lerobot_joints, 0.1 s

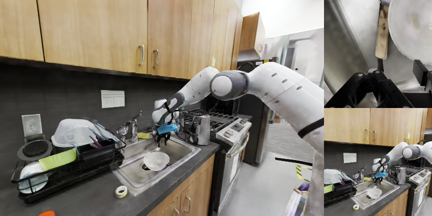R joints 9 48 -6 -81 -2 131 18, 738 30 132, 4 -11 -99, 22 97 -10, 50. Camera 60 539 558, 79 -58 -17, -59 -81 3
{"j1.pos": 8.9, "j2.pos": 47.8, "j3.pos": -6.4, "j4.pos": -81.2, "j5.pos": -1.9, "j6.pos": 130.9, "j7.pos": 18.3, "grip.pos": 56}

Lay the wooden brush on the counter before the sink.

{"j1.pos": 5.3, "j2.pos": 54.6, "j3.pos": -5.8, "j4.pos": -72.0, "j5.pos": 2.9, "j6.pos": 126.4, "j7.pos": 22.8, "grip.pos": 59}
